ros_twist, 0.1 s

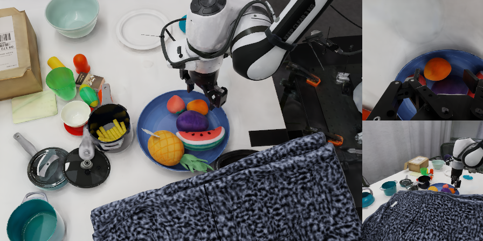R 510 -5 71, -1 -1 -100, -66 76 0, 78. Camera 606 569 943, -3 -50 -86, -100 8 -1

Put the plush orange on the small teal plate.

twist: {linear: {x: 0.003, y: 0.000, z: -0.046}, angular: {x: 0.00, y: 0.00, z: 0.00}}
gripper: {position: 0.078}
